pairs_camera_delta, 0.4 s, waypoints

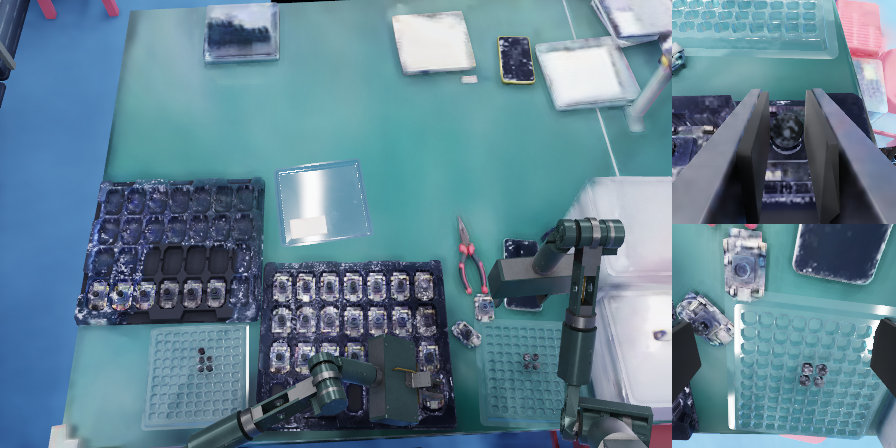R 366 149 1173, 1 48 88, 100 -7 2, 80. L 191 324 1148, 76 31 57, -1 88 -47, 15. Camera 1245, -2 -46 -89

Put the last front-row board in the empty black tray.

R: position x=+0 y=+0 z=+0 | L: position x=-95 y=-59 z=+27 rotation rx=-2.4 ry=-1.8 rz=-0.2 grip=-6
